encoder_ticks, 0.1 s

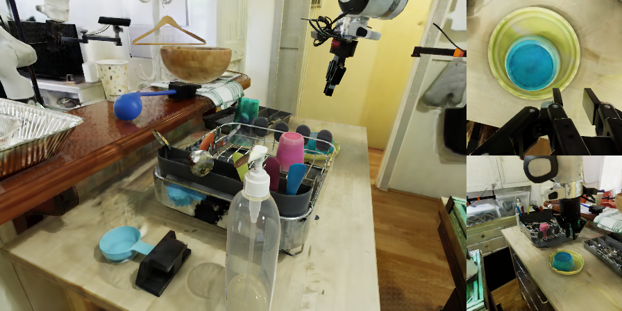R joints 3 7 -40 -119 13 129 118, 484 -330 195, 14 4 -99, 29 -96 0, 26. Camera 399 615 390, 36 -82 -44, -91 -42 3
2078,2122,1593,693,2201,3511,3386,26

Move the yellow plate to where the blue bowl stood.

2024,2245,1599,791,2306,3433,3376,26
